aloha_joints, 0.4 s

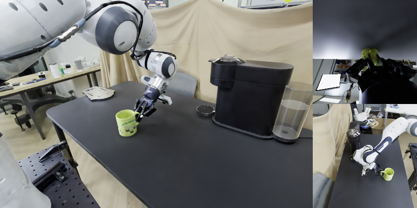R joints -4 63 22 -72 -5 85 -161, 499 159 48, -74 4 -67, -3 -100 -3, 23. Camera 89 -421 472, 61 65 -45, 71 -71 -6
[-0.063, 1.092, 0.387, -1.265, -0.088, 1.481, -2.810, 0.28]

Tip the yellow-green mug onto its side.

[-0.176, 1.029, 0.504, -1.376, -0.152, 1.531, -2.706, 0.00]
